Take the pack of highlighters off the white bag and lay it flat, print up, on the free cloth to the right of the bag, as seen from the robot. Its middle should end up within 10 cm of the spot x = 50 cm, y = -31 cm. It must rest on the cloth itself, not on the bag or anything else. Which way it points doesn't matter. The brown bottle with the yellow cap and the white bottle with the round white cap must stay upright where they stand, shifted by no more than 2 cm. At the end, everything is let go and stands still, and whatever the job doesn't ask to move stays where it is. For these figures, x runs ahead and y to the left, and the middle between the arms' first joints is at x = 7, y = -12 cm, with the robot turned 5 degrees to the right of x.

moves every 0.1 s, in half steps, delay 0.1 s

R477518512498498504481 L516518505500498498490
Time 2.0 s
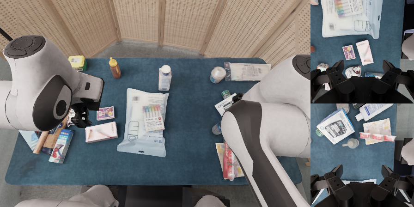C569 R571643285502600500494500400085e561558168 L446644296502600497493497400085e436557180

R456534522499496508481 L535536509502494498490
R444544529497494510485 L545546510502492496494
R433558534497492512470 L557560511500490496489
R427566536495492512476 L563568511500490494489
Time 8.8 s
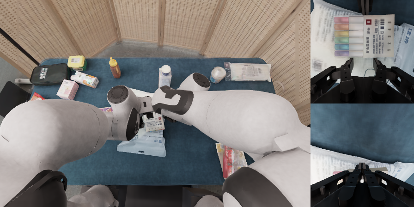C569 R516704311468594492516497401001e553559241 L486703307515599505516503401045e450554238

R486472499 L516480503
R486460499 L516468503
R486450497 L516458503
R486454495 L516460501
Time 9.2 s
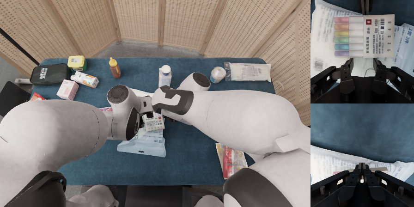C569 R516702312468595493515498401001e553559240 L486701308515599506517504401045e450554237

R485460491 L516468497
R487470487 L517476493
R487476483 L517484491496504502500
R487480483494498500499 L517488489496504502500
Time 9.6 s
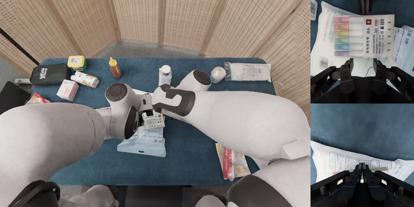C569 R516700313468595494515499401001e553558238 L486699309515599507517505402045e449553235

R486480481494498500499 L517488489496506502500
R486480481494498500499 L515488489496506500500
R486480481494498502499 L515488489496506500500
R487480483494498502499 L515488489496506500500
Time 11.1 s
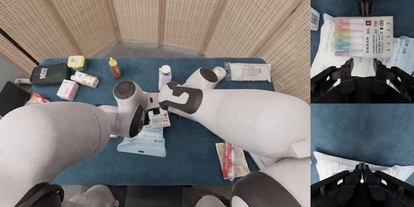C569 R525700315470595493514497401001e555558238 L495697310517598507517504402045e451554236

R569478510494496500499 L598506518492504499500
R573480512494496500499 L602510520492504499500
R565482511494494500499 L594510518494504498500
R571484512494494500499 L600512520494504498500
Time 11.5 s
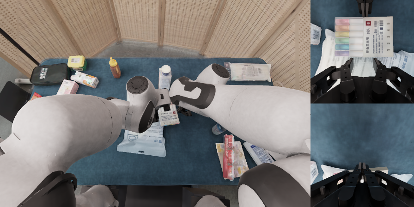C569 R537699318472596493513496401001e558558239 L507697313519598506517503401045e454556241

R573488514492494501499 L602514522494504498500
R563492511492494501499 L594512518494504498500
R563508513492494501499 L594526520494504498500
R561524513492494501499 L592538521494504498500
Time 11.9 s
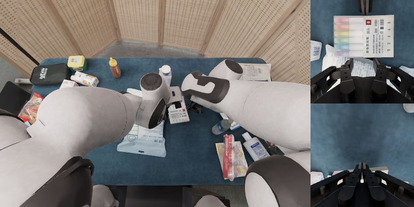C569 R549698321473596492513496401001e561559240 L519698316520598505517501401045e458559246

R541524507492494501499 L571534514494504500500
R522540502492494501499 L553550510494504500500
R504546500494494502499 L535556507
R494546498494494502499 L525554506
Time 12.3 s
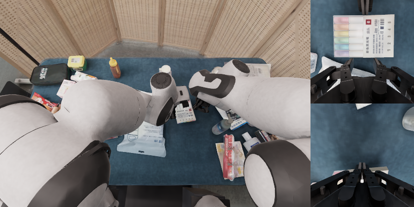C569 R555703322474596490513494401001e562561245 L525704317521598502517498401045e462563252

R490544501 L521550508
R490540503 L519542510
R488534505 L519534512504506500500
R490522505 L517520513504506500500
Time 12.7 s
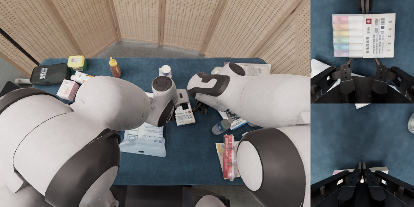C569 R556710321474596489514492401001e562564249 L525711316520598500518497402045e464566257

R490510505 L517510513506506500500
R496502504 L511502511506506500500
R502498504 L507502509504506500500
R508498503 L501502508504506500500
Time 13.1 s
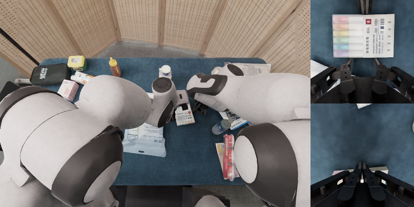C569 R556711322474596489514492401001e562565251 L526712317521598501518497402045e465567258

R508498501 L500502506504506502500
R514498503 L496502504504506502500
R518498503 L490502505502506502500
R516498501 L490502505502506502500
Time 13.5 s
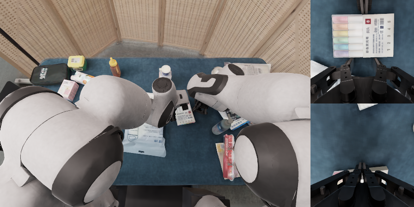C569 R556711323474596489514493401001e562565251 L526712317521598501517498402045e465567258

R516498499 L488502505502506502500
R514500497 L488502505502506502500
R514500495 L488502505502506502500
R514500495 L488502505502506502500
R514500495 L488502505502506502500
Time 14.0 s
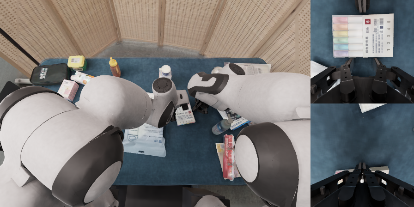C569 R557711323474596490515493401001e563565251 L526712317521598501517498401045e465567258

R512500495 L488502505
R508500495 L488502505
L490502505
L492502503
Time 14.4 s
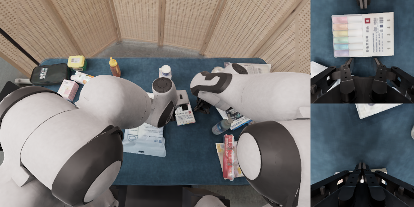C569 R559711322473595488515492401001e564565251 L525712317520598502515499401045e465567258

R496500500 L494502500
hold
hold
hold
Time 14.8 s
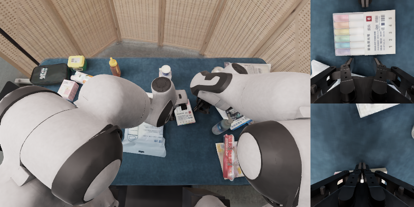C569 R558711323472595488516492402001e564565251 L524712318520598501515499401045e464567257

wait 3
R502492500 L500490500
R504484500 L498482498
R506458500 L496456498
R510434499 L494430498
R514394497500502498540 L490392495500500500540
R518364497500502498540 L483364487498500500540
R522344494502502496540 L476344482496498500536
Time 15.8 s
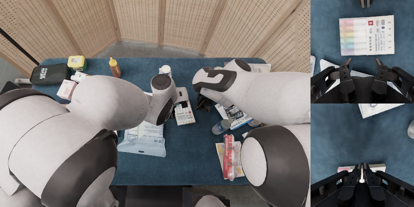C569 R559702324471595488516492402014e564562246 L525703320521598504514501401057e461563252

R525338490502502496540 L470336476496498500528
R521382486500502496540 L476378472494498500519
R517428483500502496540 L481424469494498500510
R513472483498502494540 L491466469492498499500
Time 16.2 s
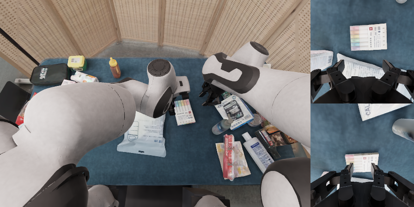C569 R561682325470595490516494401049e565556235 L521684321520598505514502401085e456556241

R508498481498502494536 L498490470492498499500
R508506481496502494527 L500498474492498499500
R507504483498502494518 L502496478492498499500
R507502487498502496510 L503492484494498498500
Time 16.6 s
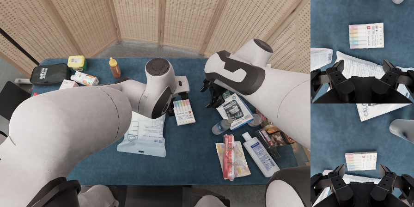C569 R561682324472595488516493402084e565555233 L521684318520598503515500401085e455555239

R503498492 L501490490
R502496496 L500490496
R502494498 L498492500
R500494498 L498496500
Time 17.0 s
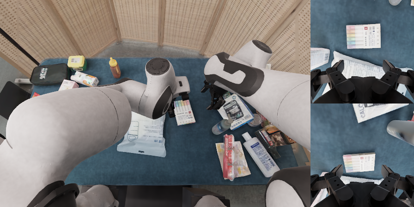C569 R562682323472595488515492401085e565555233 L521683317520598502515499401085e454555238

R500494498
hold
hold
hold
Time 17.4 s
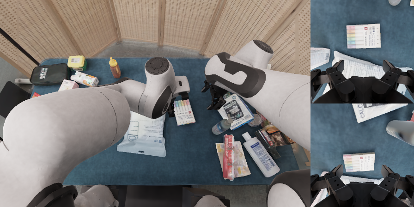C569 R562681323472595488515492401085e565555232 L521682317520598502515499401085e454554237

hold
hold
hold
R500502504
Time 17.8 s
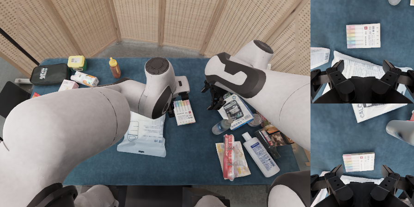C569 R562681323472595488515492401085e565555232 L521682317520598502515499401085e454554237

R500502504
R500502504
R500502504
R500502504
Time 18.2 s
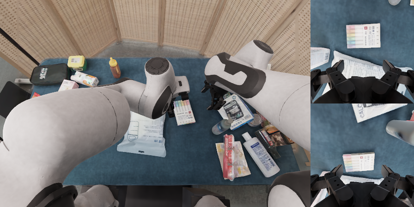C569 R562681323472595488515492401085e565555232 L521682317520598502515499401085e454554237

R500502504
R500502504
R500502504
R500502504
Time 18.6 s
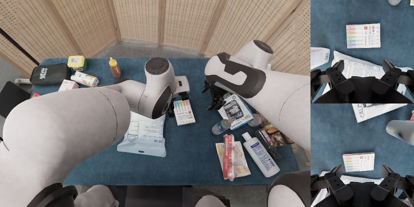C569 R562681323472595488515492401085e565555232 L521682317520598502515499401085e454554237

hold
R500502504
done
